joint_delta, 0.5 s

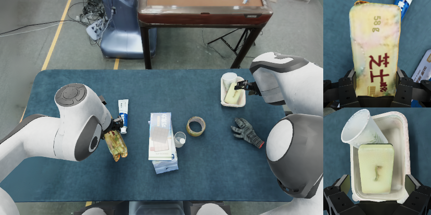R joints -19 21 -5 -123 46 147 -92, 568 -464 123, 33 24 -91, -21 -92 -32, 78. L joints -3 -25 -13 -159 -8 134 -82, 349 153 205, -1 0 -100, 46 -89 -1, 49. Camera 164 -47 875, 40 -1 -92, -3 -100 0

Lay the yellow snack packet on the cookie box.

R500500500500500500500501 L479516463528486493466460
